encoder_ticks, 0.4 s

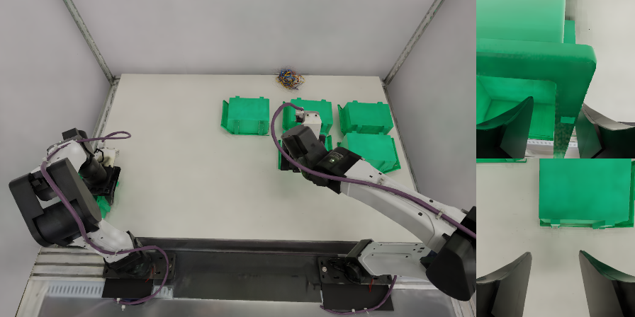R joints 43 74 56 -34 30 32, 283 -141 156, 74 -1 -68, -1 -100 0, 59. L joints 30 91 53 -47 -3 32, 193 450 34, 2 7 -100, -4 -100 -7, 47. Camera -115 16 851, 49 2 -87, 2 -100 -1
2536,2893,2687,1661,2392,2411,59,2384,3088,2653,1514,2016,2412,47

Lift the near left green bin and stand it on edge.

2537,2894,2685,1658,2396,2410,60,2391,3090,2643,1504,2021,2430,2
